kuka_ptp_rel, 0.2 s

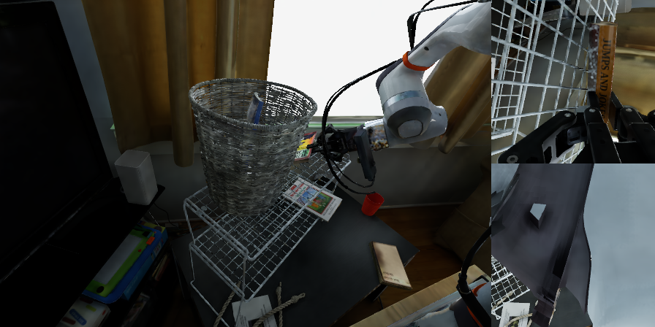R joints -36 15 20 -138 95 133 -59, 553 -2 437, 57 64 -52, 35 38 86, 15. Camera 22 457 869, 73 -31 -61, -35 -94 6

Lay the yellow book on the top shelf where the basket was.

PTP_REL {A1 -0.31, A2 0.09, A3 0.38, A4 0.03, A5 -0.01, A6 0.16, A7 -0.05}
GRIP(0.2)
